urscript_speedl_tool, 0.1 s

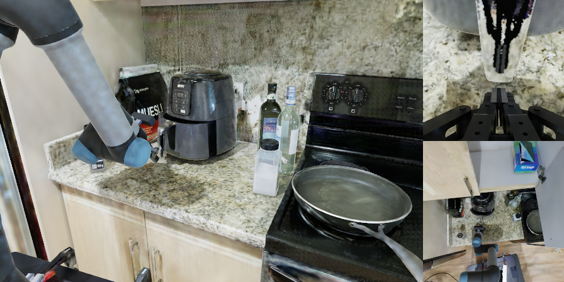R -206 425 932, 35 79 49, 81 0 -58, 1. Camera 479, 0 36 93, 100 0 0

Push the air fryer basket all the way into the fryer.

speedl(in_tool([0.034, 0.000, -0.011, 0.00, 0.00, 0.00]), a=5)
rq_move(254)
